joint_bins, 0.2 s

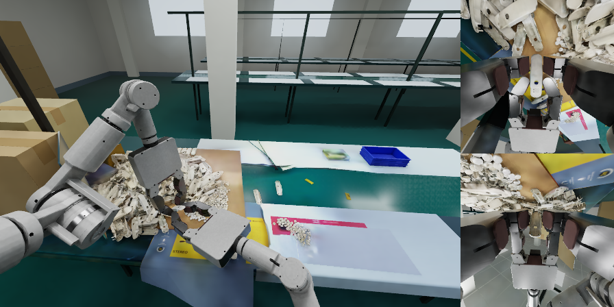R joints 97 -112 -98 -86 44 47 111, 536 192 75, 59 77 -24, -79 61 0, 25. L joints -152 -97 123 -71 -44 124 -103, 555 216 67, -10 -13 -99, 79 -61 0, 25. Torso joints 172. Base. Camera 57 -1 662, 83 0 -55, 0 -100 0

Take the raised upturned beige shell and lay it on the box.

128 128 128 128 128 128 127 63 128 128 128 128 128 128 128 62 128 128 128 128
